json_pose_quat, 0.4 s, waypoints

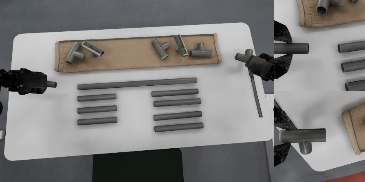R 620 -532 67, 54 -15 -83, 76 -33 56, 32. L 530 416 62, 19 -15 -97, -98 5 -20, 26. Camera 318 39 842, 22 -3 -97, -2 -100 3
{"right": {"position": [0.620, -0.532, 0.067], "rotation": [0.223, 0.792, 0.536, 0.192], "gripper": 0.032}, "left": {"position": [0.530, 0.416, 0.062], "rotation": [0.016, -0.678, 0.725, -0.119], "gripper": 0.026}}

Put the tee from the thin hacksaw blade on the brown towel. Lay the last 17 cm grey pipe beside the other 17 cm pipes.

{"right": {"position": [0.634, -0.424, 0.121], "rotation": [0.211, 0.777, 0.546, 0.231], "gripper": 0.000}, "left": {"position": [0.481, 0.353, 0.064], "rotation": [0.004, -0.695, 0.712, -0.102], "gripper": 0.000}}
